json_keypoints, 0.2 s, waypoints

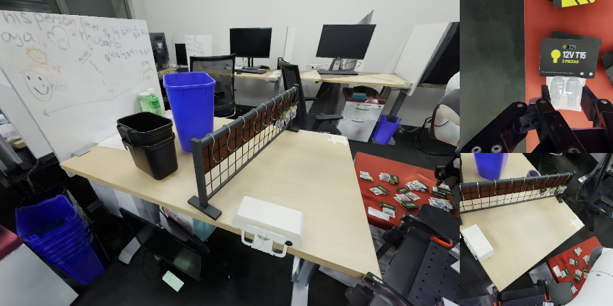R 127 -668 -145, 0 0 -100, 94 34 0, 38. Camera 229 513 460, 67 -51 -54, -61 -79 -1
{"arm": {"points": [126.6, -668.4, -24.6, 99.4, -678.0, -144.6, 153.8, -658.6, -144.6]}}

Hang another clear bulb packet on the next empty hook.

{"arm": {"points": [140.3, -658.6, 2.7, 111.5, -670.8, -115.4, 154.7, -656.8, -118.6]}}
